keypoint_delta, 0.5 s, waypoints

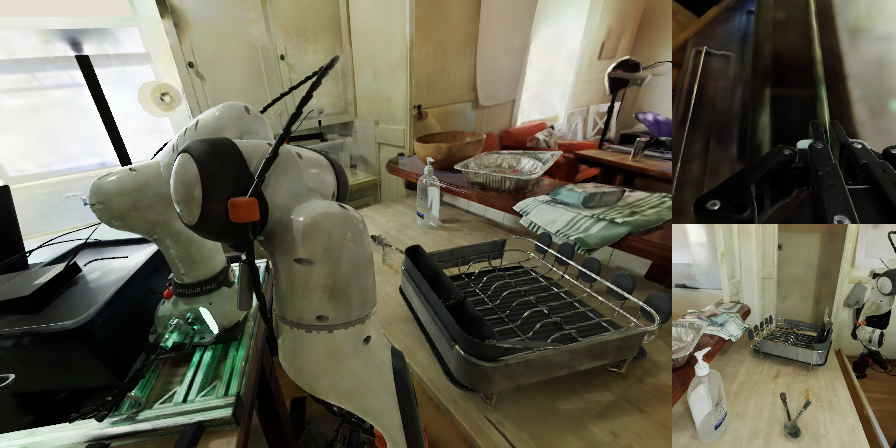R -25 635 358, 14 39 91, 57 -78 25, 10. Camera 514, -5 43 90, 99 11 0

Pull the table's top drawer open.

R458491481492511493484530490
